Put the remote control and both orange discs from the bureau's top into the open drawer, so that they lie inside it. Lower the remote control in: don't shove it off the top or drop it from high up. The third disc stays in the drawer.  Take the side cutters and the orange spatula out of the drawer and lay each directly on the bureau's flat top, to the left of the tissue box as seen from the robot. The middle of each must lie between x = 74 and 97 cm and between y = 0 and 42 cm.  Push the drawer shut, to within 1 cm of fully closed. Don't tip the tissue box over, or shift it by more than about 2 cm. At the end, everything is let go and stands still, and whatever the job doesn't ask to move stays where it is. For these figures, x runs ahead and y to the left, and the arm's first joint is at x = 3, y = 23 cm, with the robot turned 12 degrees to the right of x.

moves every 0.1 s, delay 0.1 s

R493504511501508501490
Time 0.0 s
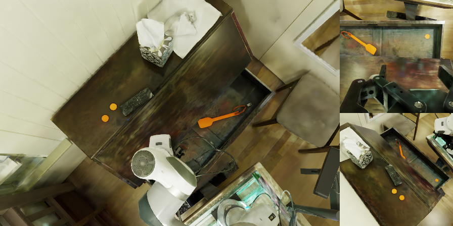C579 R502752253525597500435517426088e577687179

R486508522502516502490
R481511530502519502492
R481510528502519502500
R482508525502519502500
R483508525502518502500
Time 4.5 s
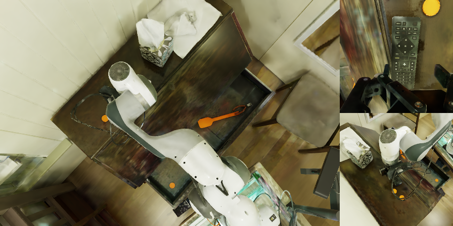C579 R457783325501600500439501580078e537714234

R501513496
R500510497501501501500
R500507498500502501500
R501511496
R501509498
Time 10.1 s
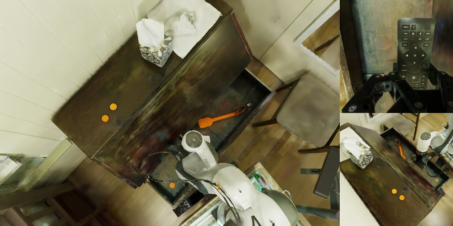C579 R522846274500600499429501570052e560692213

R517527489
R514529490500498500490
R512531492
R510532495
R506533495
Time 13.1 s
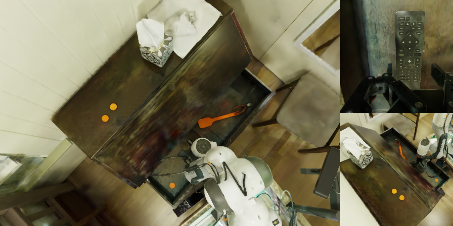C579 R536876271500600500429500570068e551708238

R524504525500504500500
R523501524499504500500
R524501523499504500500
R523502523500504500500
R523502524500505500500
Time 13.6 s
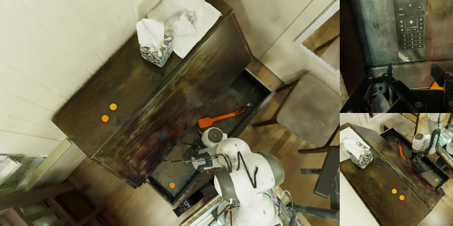C579 R549877283500600500435500576068e560710243

R523502524500505500500
R525501524499504500500
R525502524499504500500
R524502524500505500500
R523502524500505500500
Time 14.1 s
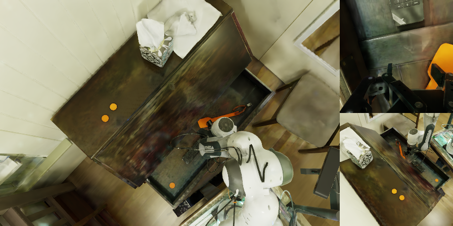C579 R561877295500600500443500582068e568712246

R523502522500505500500
R525501524499505500500
R525502524499504500500
R525502524499504500500
R524502524500505500500
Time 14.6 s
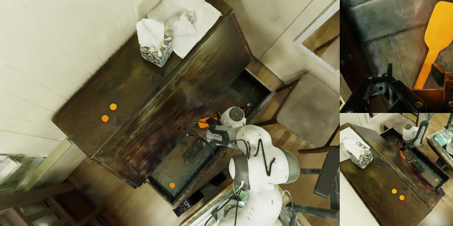C579 R574877307500600500451500587068e574715250

R525502524500505500500
R525502524500504500500
R525502524500504500500
R525502524499505500500
R525502524499505500500
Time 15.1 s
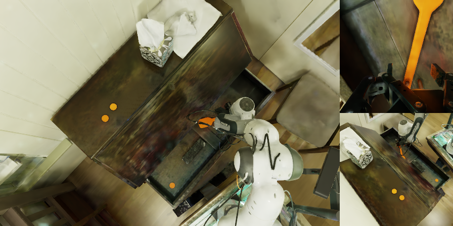C579 R586878319500600500459500591068e579720253

R525501525499505500500
R515501514
R513501512500502500500
R512501512500502500500
R517502516500503500500
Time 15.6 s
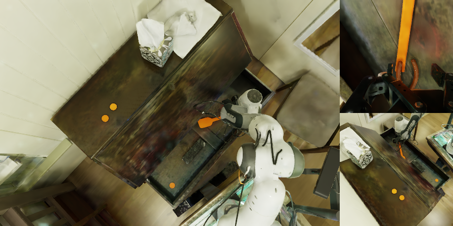C579 R595878328500600500465500594068e583724255

R511502509
R508501507
R506500506500501499500
R509501508
R508502506500502500500
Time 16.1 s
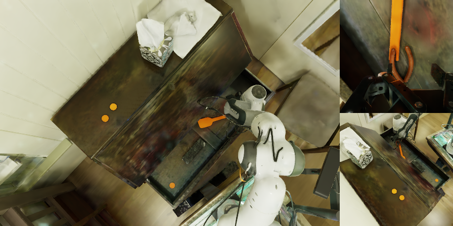C579 R600878333500600500468500595068e585727257

R506501505
R507500505
R506500505499501500500
R505502505
R504501503
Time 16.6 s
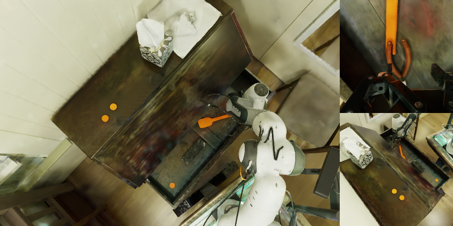C579 R603878336499600500470500595068e586728258

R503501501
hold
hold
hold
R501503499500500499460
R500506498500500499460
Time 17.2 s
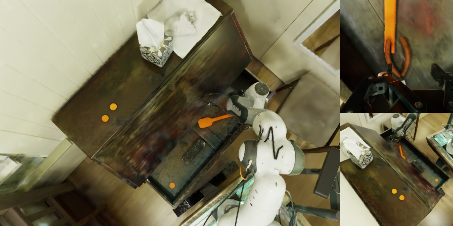C579 R603879336500600500470500596067e586729258

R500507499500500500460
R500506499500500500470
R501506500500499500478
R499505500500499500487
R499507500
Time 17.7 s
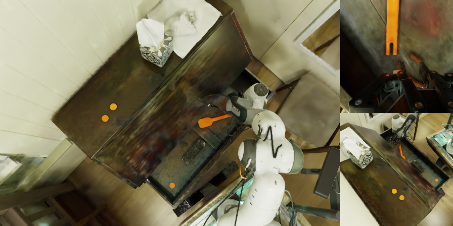C579 R603882335500600499470501595027e586731259

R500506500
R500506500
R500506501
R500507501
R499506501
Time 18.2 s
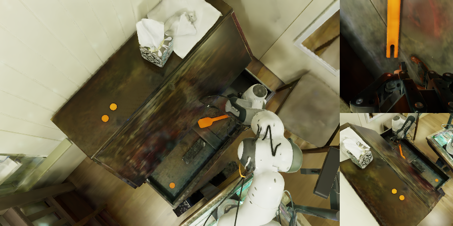C579 R603885335500600499470501595025e586733260

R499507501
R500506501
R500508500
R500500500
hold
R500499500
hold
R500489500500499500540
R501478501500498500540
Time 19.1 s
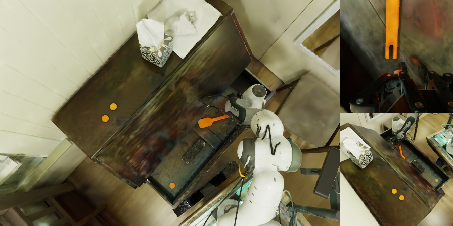C579 R603885336500600499469501595027e586734260

R502478501499490500538
R504487501499483499529
R506498503499481499521
R506499506499481500513
R506499507499483500500
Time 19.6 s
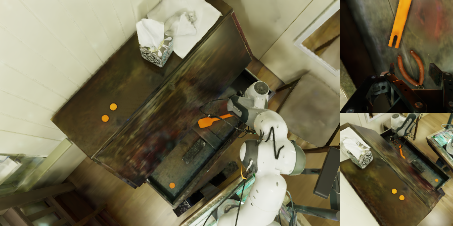C579 R605878337501600498447502585064e587730258

R506500506499484500500
R504502504500488499500
R503501504499489500500
R504501505499486500500
R505502505499488500500
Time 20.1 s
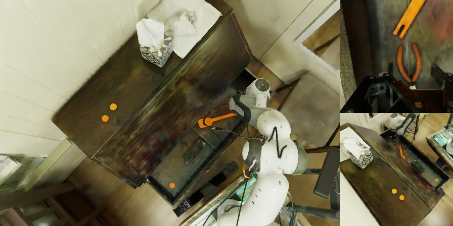C579 R607878339502600497427503568066e590731259

R503502503500495500500
hold
hold
hold
hold
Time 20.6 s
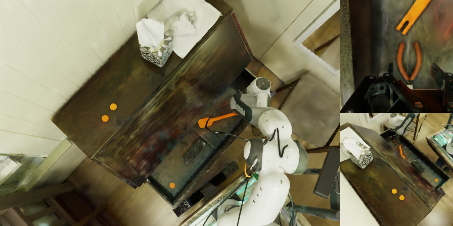C579 R608879340502600497422503562066e591733259

R501502500501499500500
R501505501
R501506501
R501507502500498501500
R501506503
R501505502501498501500
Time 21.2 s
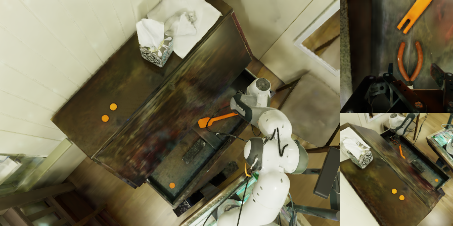C579 R608881341502600498421503561066e592734259

R501506501
R500507502501498501500
R501507501
R501506502
R500506502501498501500
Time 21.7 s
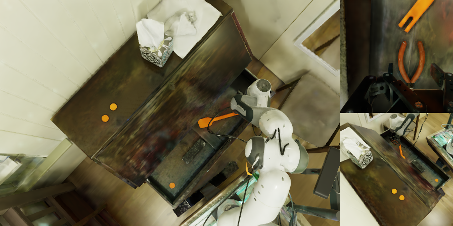C579 R609884341501600499419501559066e593737260

R499506502
R501507501
R501507501
R499505501
R499507501
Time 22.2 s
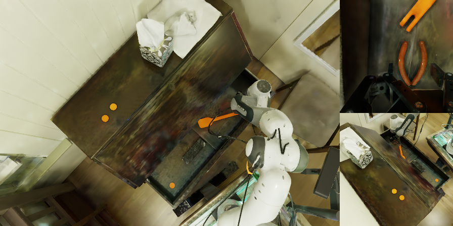C579 R609886341500600500418500558066e594738261

R500507501
R500506501
R500505501
R500505501
R500506501
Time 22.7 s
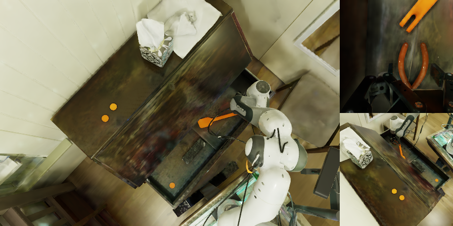C579 R609889341500600500418500558066e594741261

R500507501
R500500500
hold
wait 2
R500498499500500500460
R500495499500500500460
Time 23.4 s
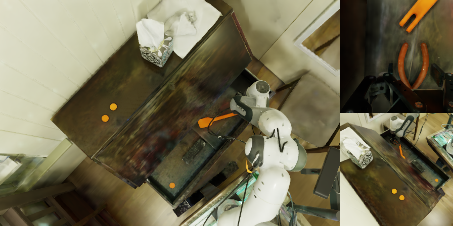C579 R609890342500600500418500558065e594741262

R500496499500500500460
R500499499500500500460
R500501499499500500460
R500501499499500500460
R500501499500500500460
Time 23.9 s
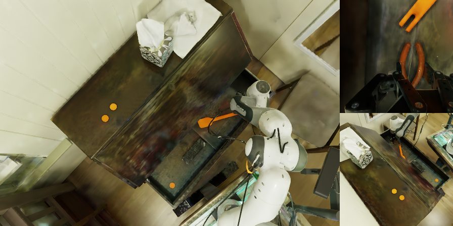C579 R609888342500600500418500558042e594740261

R500501500500500500460
hold
hold
hold
R500487500
R500473500
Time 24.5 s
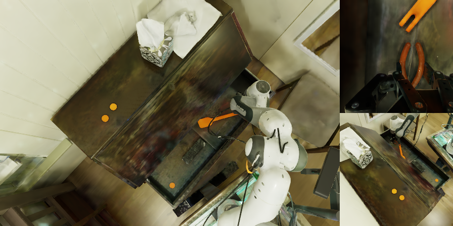C579 R609888342500600500418500558042e594739261

R499451501
R497440501
R489440501
R483443502
R471453499500501500490
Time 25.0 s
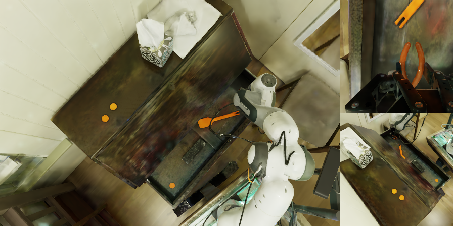C579 R607864343500600500418500558042e591724254

R463458496
R462471493500502500490
R468478494
R473481495
R471481495
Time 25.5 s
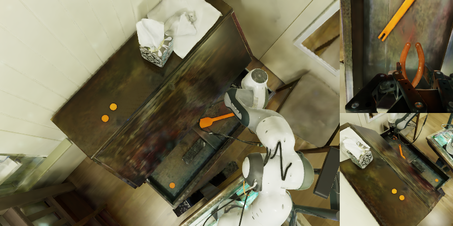C579 R590847341500600500419500559042e583712246

R468479495500501500490
R469480494
R470480495500502500490
R471480495
R470479495
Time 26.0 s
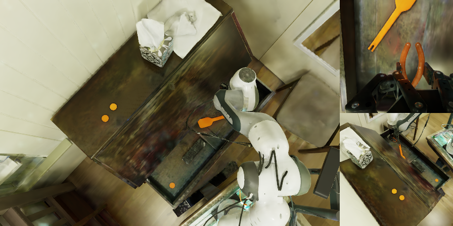C579 R574838339500600499421501561042e577707241

R470480494
R470480494500501501490
R470480494
R470480495500501500490
R470480495
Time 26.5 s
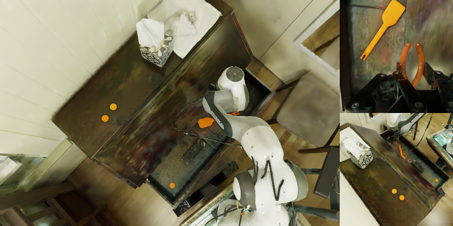C579 R558829337499600499421500562042e572702236

R470480495501501500490
R471480495
R471480495500501500490
R470480495
R470480496500502500490
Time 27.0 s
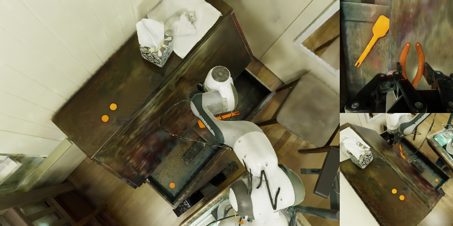C579 R542820335499600500422500563042e568699231

R471480495
R470480495
R470479496
R471480496500501499490
R471480495
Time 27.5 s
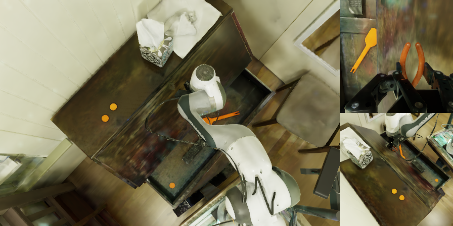C579 R527810333499600500423500564041e565698228

R471480495
R471480495500501500490
R472480496
R471480496500501500490
R470480496
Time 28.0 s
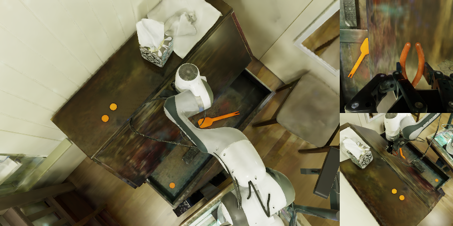C579 R511801330500600500424500565041e561698227

R470481497500502500490
R470481497
R471481497
R471480496
R470481497500501499490
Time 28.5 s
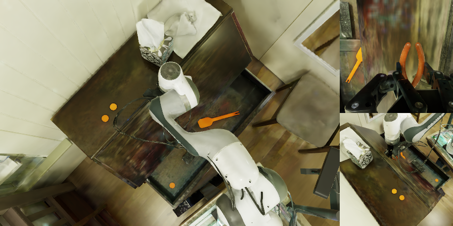C579 R497793328499600499425500567041e557699227

R469482498
R468483500
R468486503
R468488505
R467494509
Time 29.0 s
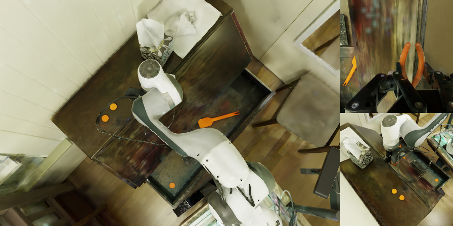C579 R479784327500600499426500567041e550704232

R467497512
R468500515
R469502516
R482500510
R486504509
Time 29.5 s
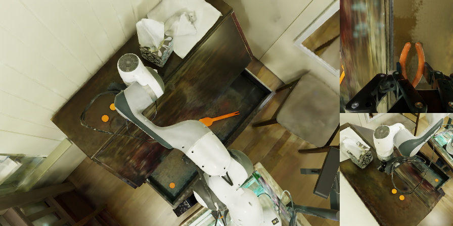C579 R463786333500600499426501567041e540718241

R488505508
R484509509
R490506506
R497503504
R501503502
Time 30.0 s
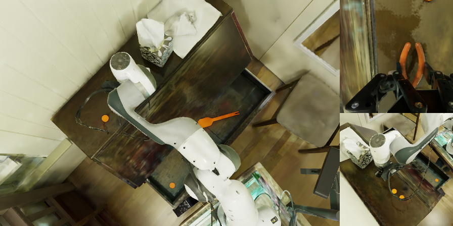C579 R456790336500600499426501567041e534728245

R499508501
R498508502
R499504502
R499503502
R498505502
